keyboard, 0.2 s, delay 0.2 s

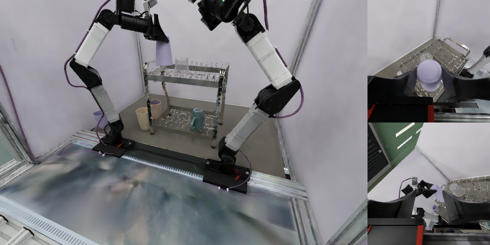R 53 -50 731, -23 -22 95, 61 72 32, 80. L -94 62 883, 89 19 42, 44 -4 -90, 65. Camera 584, 0 51 86, 100 0 0

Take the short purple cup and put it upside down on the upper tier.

R> s1 L> d1 f11 w2 i1 x41
